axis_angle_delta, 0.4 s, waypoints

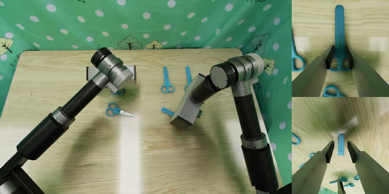R 448 -99 44, 6 9 -99, -86 52 -1, 26. L 587 126 14, 28 0 -96, 1 -100 0, 21. Camera 268 41 621, 39 -4 -92, -4 -100 3

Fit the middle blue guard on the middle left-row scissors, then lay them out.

right position: -0.1 0.0 0.0; rotation: 0.52 0.65 -0.55 0.4; gripper: 2.6
left position: -0.2 -0.2 -0.2; rotation: 0.68 0.73 -0.09 0.3; gripper: 2.0
